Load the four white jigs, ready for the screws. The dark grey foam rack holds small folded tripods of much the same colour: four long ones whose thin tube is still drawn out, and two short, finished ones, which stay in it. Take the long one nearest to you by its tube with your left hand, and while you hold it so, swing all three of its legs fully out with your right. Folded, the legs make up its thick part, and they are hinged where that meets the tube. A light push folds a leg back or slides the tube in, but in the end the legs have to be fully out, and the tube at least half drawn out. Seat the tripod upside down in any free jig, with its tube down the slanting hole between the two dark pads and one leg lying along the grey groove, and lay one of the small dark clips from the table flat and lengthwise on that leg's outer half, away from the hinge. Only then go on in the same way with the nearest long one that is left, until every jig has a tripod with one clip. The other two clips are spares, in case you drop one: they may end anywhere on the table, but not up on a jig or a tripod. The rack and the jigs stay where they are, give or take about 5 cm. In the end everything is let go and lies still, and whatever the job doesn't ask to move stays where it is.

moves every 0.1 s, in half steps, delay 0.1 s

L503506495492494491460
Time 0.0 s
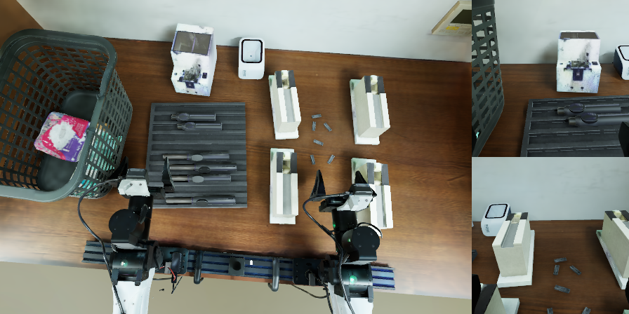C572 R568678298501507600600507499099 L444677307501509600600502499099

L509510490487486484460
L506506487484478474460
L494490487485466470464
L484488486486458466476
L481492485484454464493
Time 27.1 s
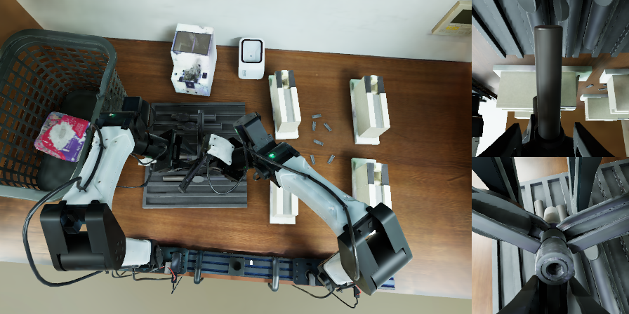C572 R484689305425566505518513597018 L473685307571570494505504600035

R548440498502504502490 L464472506
R558410507509510505490 L464476504
R542412509511508506490 L472488505
R545416515511512504490 L480504503504502510488
R554424522508520501490 L488516498502502514488
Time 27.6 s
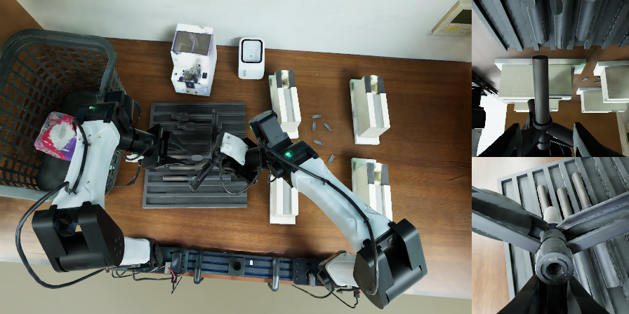C572 R494683303428569505524517596018 L468680308571570496505501600030

R554426524510522500490 L487518496501500516494
R563428536512526500490 L489522494501498518500
R572438543510528498490 L488524490501498520500
R570450543508528497490 L491522483499498520500
R572456547507528495490 L491522479497498521500
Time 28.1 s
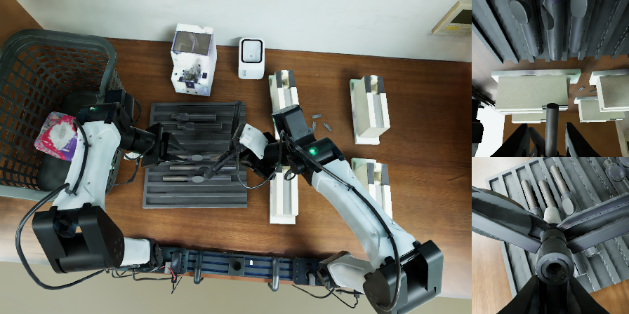C572 R507677307431571514538518591018 L467682310565576498504499600024

R574456547507530495490 L491526481497496521500
R572456545509528494490 L491526481499496520500
R574456547511528494490 L489526482497496521500
R579458548509528492490 L489524482498496523500
R574460545509526492490 L489524482499496520500
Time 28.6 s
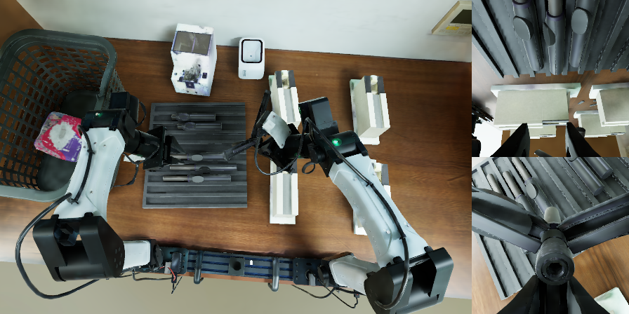C572 R521676314438575523554519582018 L466685309558581500503497600024

R574462547509526492490 L489526482500496522500
R578466546507526491490 L487526482500496522500
R574472543507526491490 L487524484500496522500
R576476546505526491490 L485526482500496522500
R580484546502526489490 L485526482500494522500
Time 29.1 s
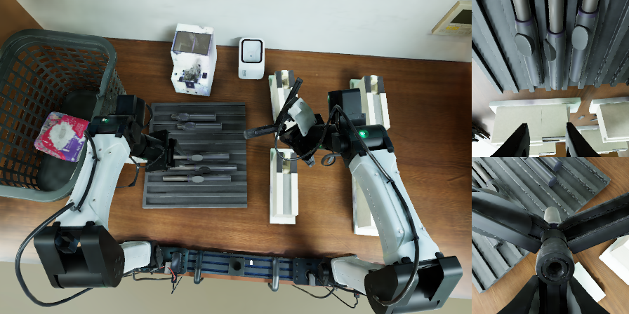C572 R535672321445576533567517572018 L466688308550586503502495600024

R578484546502526489490 L485524482500494522500
R580484546502526488490 L485526484500494522500
R582482545500528488490 L485526484500496524500
R578484544500526490490 L485526484500496522500
R582484543500528490490 L483526484500494522500
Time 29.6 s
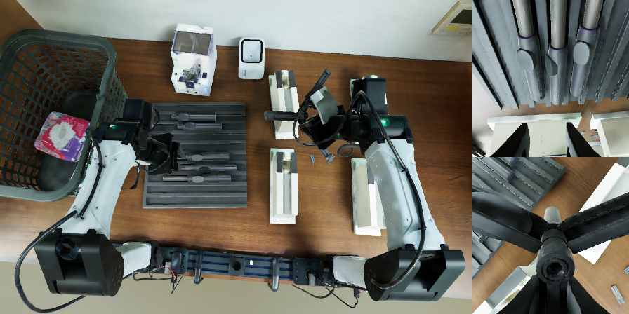C572 R550672329454579540578514560018 L466691307542591505502494600024

R586484543498528488490 L482526487500494524500
R579484540498528488490 L481524485500494522500
R584484543500528488490 L482524487502494522500
R588484542498530488490 L481524485502494524500
R583484539498530490490 L484524486502496522500
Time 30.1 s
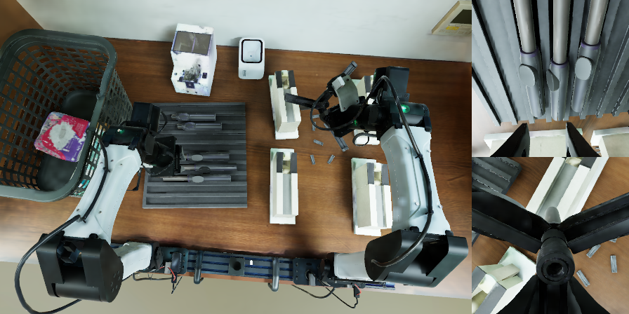C572 R564671336464582544587512548018 L465694307533594507500493600024

R585486539498530488490 L482524487502494524500
R589486538498532488490 L480526487502494524500
R585486537498530488490 L479524485502494524500
R589486536496532488490 L478524487502494524500
R591486538496532488490 L478526487502494526500
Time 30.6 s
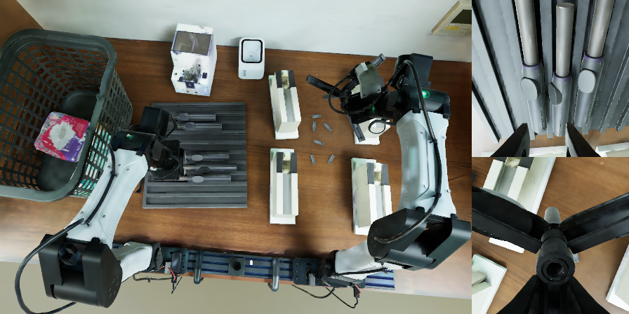C572 R578671343476585546594509533018 L465697306524597508500491600024

R587484536498530488490 L478526487502494524500
R591486536498532488490 L478528487502494524500
R593486536498532488490 L478528487502494524500
R586486533498530488490 L478526487502494522500
R590488532496532488490 L478528487501494520500
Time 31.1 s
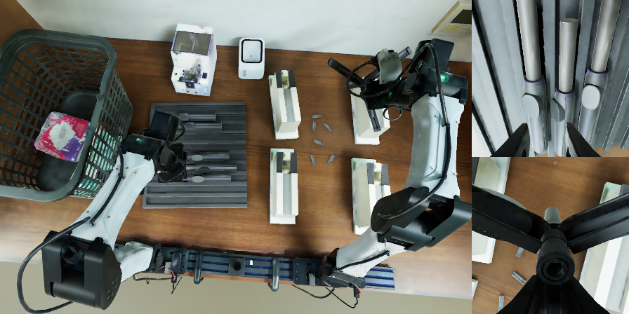C572 R592670351487587548598506517018 L464701305515598510500490600024

R593486534496534488490 L478528489501494520500
R584486529498530488490 L480524489499496518500
R579494524498528488490 L480526489499496516500
R570496519496526488490 L480530489497496517500
R564498518496524490490 L482532487494498515500
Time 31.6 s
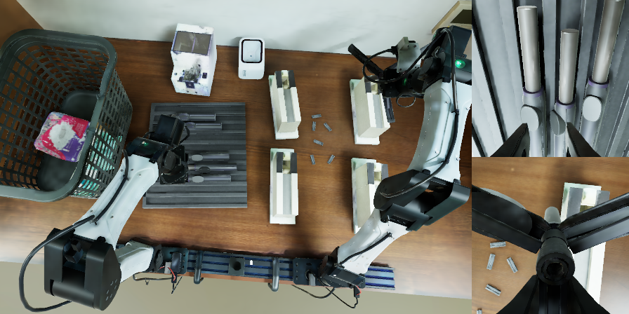C572 R604670357496589546600502503019 L463704305510599512498488599024

R553506512496520490490 L482534487494498515500
R544512507497516492490 L482534487494498513500
R537512504497512492490 L484532486494498513500
R533506503499510494490 L484528486494498513500
R531504501499510494490 L484526486494500513500
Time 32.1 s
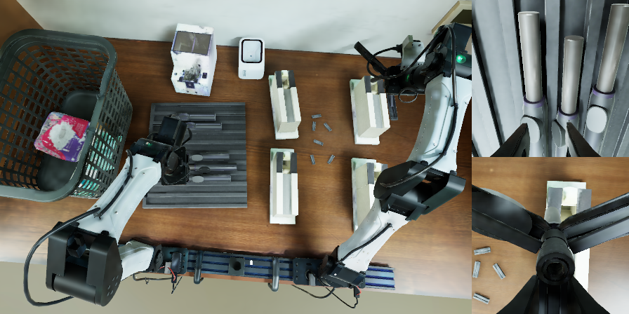C572 R609674359499590543600502498019 L463707305508599511498489599024

R527504502499510494490 L484524486494500511500
R525508502499508494490 L484526486494500511500
R525514504499508494490 L484526486494500511500
R525514502499508494490 L484524486496500511500
R522516498495508495490 L484520486496500511500
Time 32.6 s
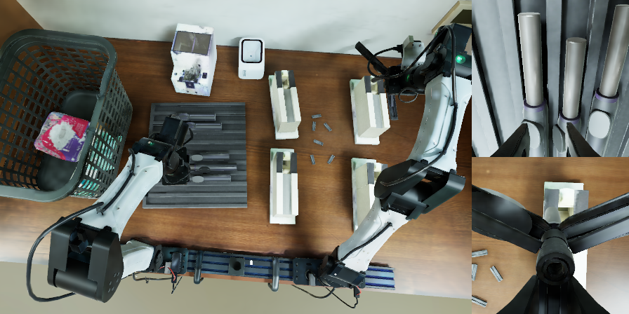C572 R609674360500590544600501497019 L463708305507599510498490600024

R521514494495508495490 L484518486496500511500
R521510494495508495490 L484518486496500511500
R521508494497508494490 L484518486496500511500
R521508494497508494490 L486514490497500509500
R517508495497506496490 L491508493499500506500
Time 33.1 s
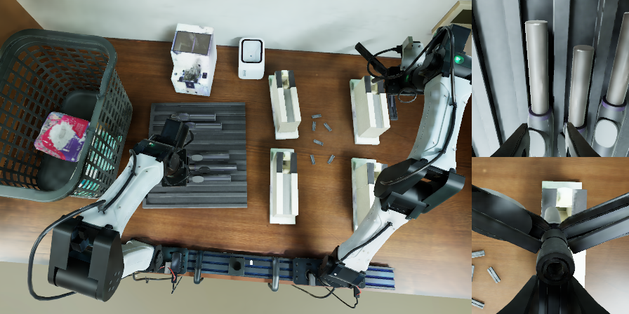C572 R610676360501590543600500496019 L461710304504600508499492600024

R513504496498504498490 L496504499
R508504499
hold
hold
R498494502
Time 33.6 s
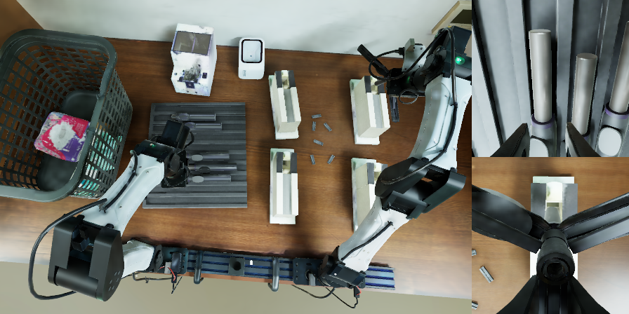C572 R612677359503591542600499494019 L461710304502600508499492600024

R498494502
R498494502
R498494502
R498494502
R498494502
R498496500
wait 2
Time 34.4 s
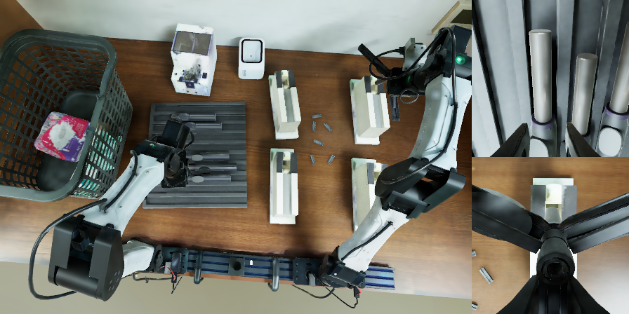C572 R612676359503591542600499494019 L461710303502600508499492600024

R500504502
R503508504498500500490
R503508504
R503514504
R505514503498500500490
R503512504
R503510504
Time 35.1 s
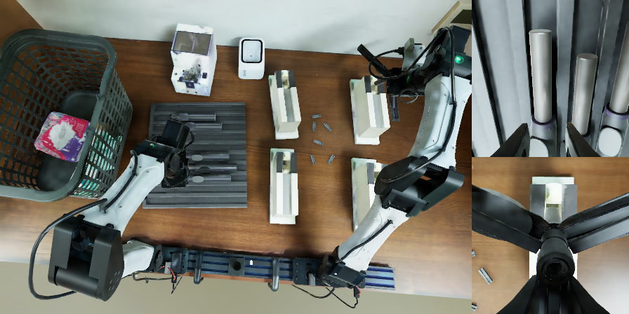C572 R613678360503591541600500494019 L461710303502600508499492600024

R502506502
hold
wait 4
R504504501
R504508501498500500490
R504510499
